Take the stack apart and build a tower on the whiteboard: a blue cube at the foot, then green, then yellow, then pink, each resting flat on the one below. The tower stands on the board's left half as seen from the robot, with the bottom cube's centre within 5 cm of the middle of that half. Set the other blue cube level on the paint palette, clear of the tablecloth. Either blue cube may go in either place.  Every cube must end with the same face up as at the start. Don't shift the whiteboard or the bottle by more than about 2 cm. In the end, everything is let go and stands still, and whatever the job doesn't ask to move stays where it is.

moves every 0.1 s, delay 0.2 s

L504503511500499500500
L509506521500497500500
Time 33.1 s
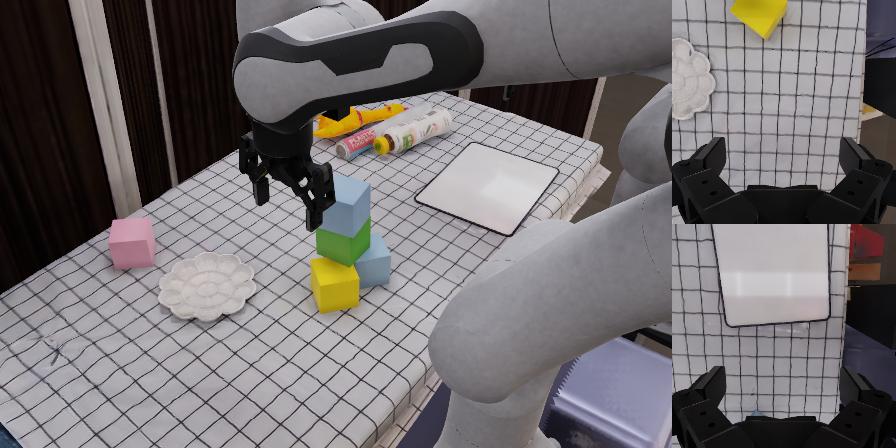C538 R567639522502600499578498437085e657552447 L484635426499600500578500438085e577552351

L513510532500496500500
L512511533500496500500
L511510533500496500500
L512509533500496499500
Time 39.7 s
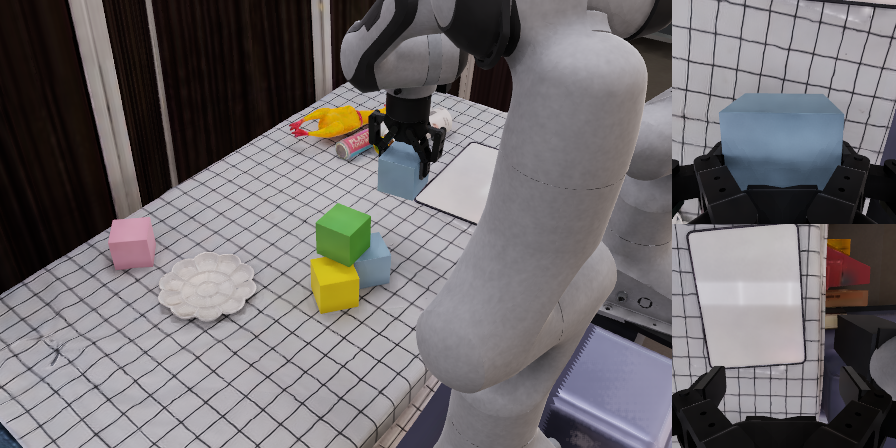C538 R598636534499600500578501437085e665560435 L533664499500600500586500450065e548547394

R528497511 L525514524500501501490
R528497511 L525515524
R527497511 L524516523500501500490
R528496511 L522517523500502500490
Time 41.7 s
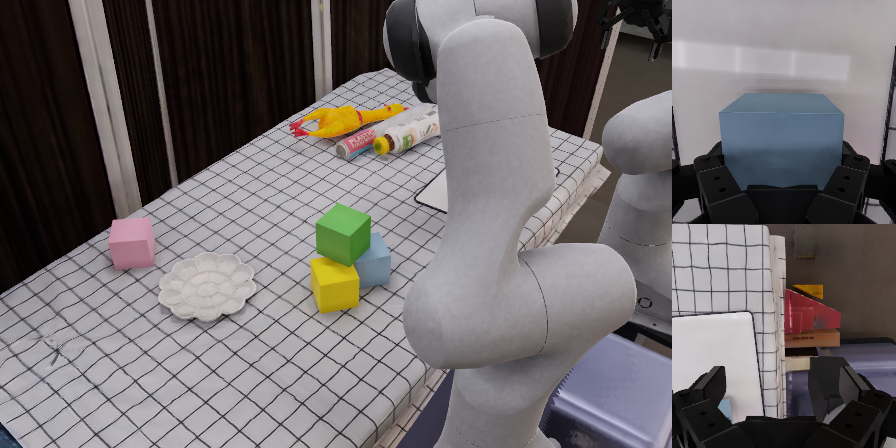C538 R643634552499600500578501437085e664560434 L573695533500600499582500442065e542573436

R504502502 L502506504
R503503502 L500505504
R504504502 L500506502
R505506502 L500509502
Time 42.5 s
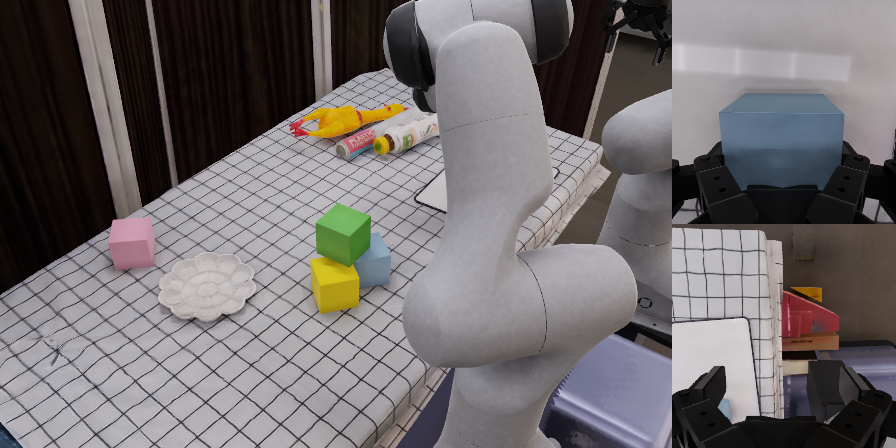C538 R645636553499600500578501437085e664560435 L574699534500600500581500442065e542576438

L500501502
L500501502
L500501502
hold
hold
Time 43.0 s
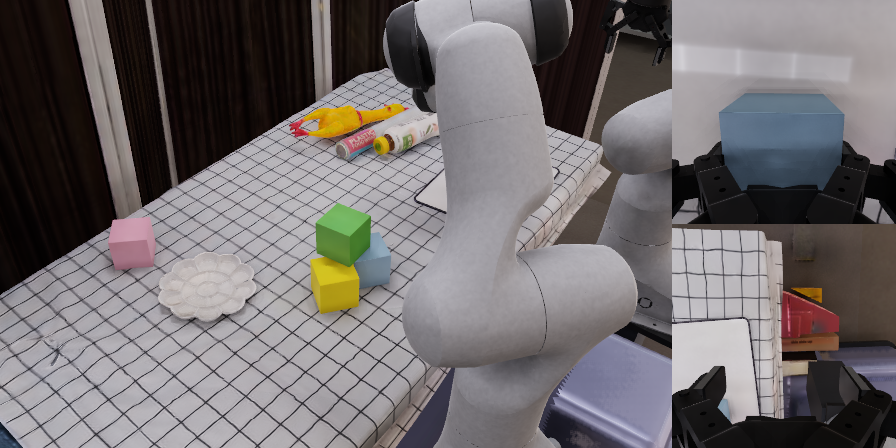C538 R646636553500600501578501437085e663559435 L574700535500600500581500442065e542576438

hold
hold
L501500500500500500520
L501500500500500500520
L500500500500500500520
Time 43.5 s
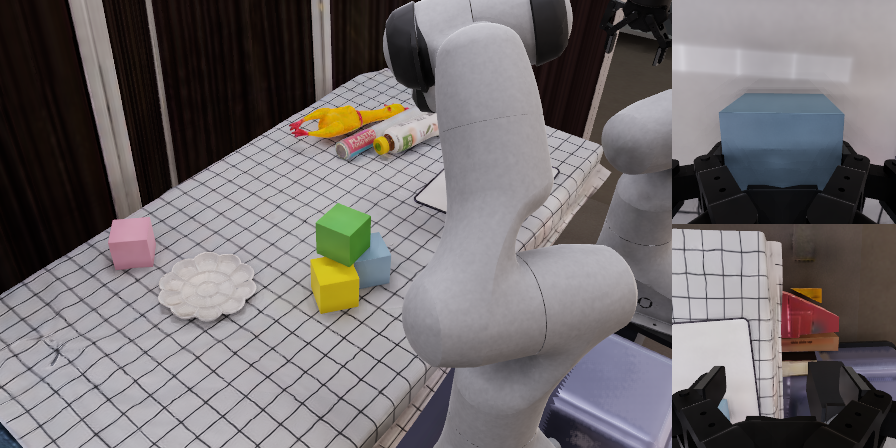C538 R646637553500600501578501437085e663559435 L574700535500600500582500442065e542576438

L500500500500500500513
L499487500
L500474499
L493457493
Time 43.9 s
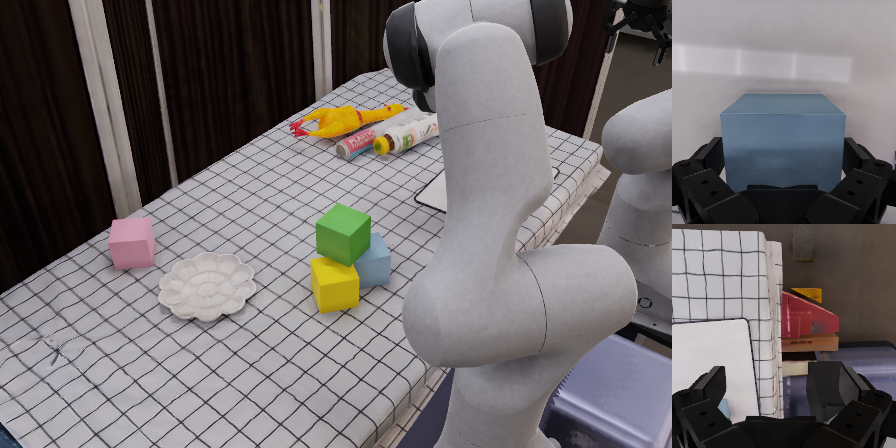C538 R646636553500600501578501437085e663559435 L574699535500600500582500442085e542574437

L487452486
L480464480
L478477478
L478488477
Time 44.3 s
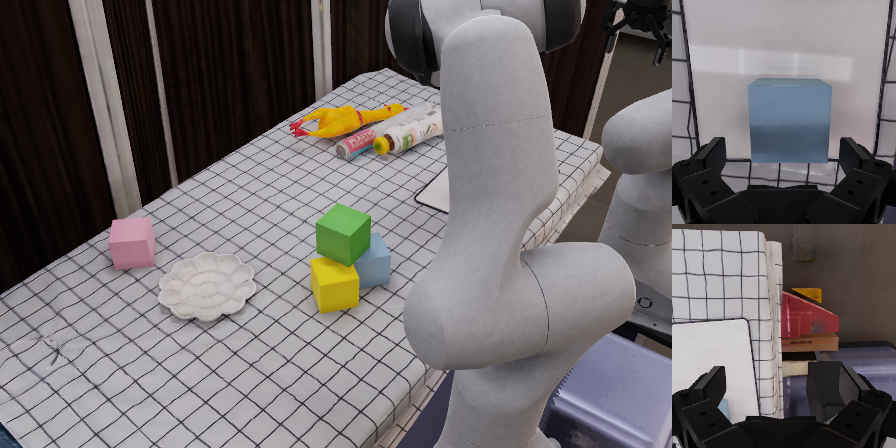C538 R646636553500600501578501437085e663559435 L569681532499600501582501442085e542567429

L476488477
L475487476
L476488476
L476491476
